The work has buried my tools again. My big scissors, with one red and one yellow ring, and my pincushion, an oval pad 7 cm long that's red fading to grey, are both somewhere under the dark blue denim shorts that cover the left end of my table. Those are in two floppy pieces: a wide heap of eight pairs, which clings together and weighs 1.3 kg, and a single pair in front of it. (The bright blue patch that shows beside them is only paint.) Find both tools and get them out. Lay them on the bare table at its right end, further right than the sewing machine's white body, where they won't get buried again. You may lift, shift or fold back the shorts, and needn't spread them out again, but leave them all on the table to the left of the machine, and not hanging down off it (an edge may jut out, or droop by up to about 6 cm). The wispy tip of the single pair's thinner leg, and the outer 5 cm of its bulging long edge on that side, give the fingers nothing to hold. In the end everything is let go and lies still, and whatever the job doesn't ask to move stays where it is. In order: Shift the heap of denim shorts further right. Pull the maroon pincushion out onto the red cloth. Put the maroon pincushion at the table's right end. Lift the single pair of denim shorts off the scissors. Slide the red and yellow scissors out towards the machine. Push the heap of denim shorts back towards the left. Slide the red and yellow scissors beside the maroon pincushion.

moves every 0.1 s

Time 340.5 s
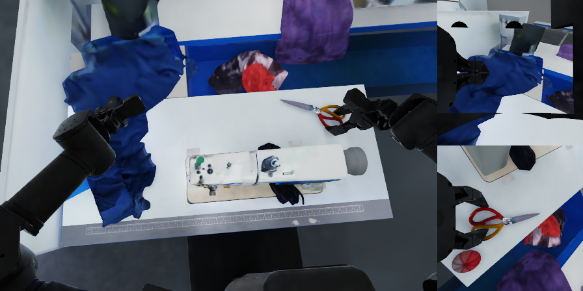C577 R614735326471594517551500586067e655634242 L414705337477573564539567437000e411614225

R508497498501504501490
R510497498501505500490
R510497497501506500490
R512498496500507500490
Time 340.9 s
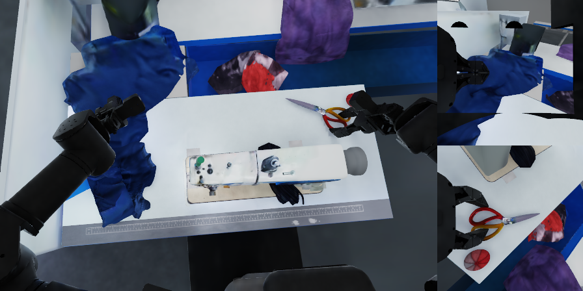C577 R618735324473594519558500581067e657633239 L414705337477573564539567437000e411614225

R513498496500508500490
R513498496501508500490
R513497496501509500490
R513498495501510500490
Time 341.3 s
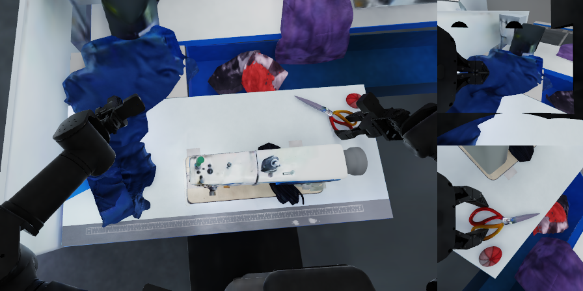C577 R623735322475594523568500573067e659632235 L414705337477573564539567437000e411614225

R511498495501510500490
R510498495500508500490
R508498496500507500490
R508497498501508500490
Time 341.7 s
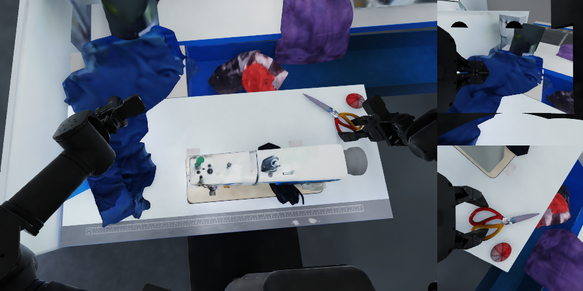C577 R627735319478594525577500564067e661631232 L414705337477573564539567437000e411614225

R508498497501508500490
R508498497501507500490
R507498497501506500490
R504498499501504500490
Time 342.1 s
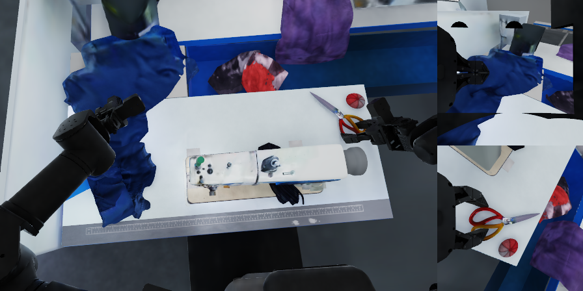C577 R630735317481594528582500557067e662630230 L414705337477573564539567437000e411614225

R503498500501503500490
R503498500501504500490
R505498500501504500490
R504498500500504500490
